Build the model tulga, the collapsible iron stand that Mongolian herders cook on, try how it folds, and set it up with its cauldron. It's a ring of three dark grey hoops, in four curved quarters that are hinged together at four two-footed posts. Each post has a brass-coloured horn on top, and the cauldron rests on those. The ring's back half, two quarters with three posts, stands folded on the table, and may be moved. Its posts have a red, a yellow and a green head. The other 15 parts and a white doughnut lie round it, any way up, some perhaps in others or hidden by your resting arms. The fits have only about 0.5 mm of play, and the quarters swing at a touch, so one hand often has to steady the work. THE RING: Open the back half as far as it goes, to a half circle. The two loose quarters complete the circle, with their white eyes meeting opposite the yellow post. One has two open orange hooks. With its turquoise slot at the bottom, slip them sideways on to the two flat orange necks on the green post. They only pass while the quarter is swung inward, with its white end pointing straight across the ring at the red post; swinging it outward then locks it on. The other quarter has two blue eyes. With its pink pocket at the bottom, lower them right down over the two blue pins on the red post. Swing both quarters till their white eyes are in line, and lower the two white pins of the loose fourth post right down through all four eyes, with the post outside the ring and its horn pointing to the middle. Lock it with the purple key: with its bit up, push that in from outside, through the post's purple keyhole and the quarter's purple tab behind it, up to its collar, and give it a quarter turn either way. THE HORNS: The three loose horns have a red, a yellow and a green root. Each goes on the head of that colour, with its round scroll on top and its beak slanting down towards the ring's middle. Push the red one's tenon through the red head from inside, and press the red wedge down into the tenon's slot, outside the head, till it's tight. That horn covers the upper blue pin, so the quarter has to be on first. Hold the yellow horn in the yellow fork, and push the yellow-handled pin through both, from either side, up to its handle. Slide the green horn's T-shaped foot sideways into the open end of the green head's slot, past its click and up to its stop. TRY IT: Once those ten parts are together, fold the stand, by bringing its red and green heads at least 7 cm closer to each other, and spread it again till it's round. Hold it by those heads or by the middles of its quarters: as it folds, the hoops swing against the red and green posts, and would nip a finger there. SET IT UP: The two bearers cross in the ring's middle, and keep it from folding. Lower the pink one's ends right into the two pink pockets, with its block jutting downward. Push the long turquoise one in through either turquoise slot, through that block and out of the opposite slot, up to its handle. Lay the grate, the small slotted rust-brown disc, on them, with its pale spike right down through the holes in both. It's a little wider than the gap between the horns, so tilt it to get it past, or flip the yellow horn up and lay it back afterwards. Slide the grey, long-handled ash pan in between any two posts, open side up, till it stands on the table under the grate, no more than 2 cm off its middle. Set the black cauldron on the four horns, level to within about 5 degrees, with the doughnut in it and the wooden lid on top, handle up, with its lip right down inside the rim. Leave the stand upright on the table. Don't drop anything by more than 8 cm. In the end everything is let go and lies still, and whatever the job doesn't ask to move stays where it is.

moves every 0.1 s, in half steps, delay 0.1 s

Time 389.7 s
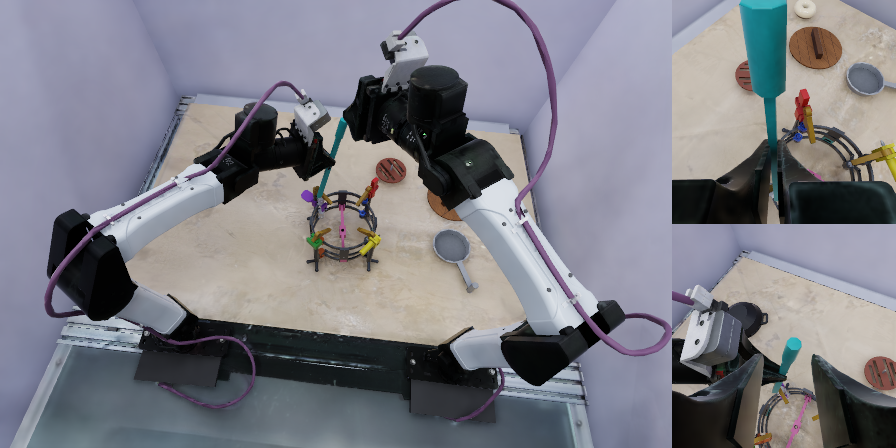C562 R511611368452523585588517545039 L503650372584531545549493413006

L517410510531508483495
L511434509523504486495
L504466500511504493495
L500492496
R500504498 L497504494
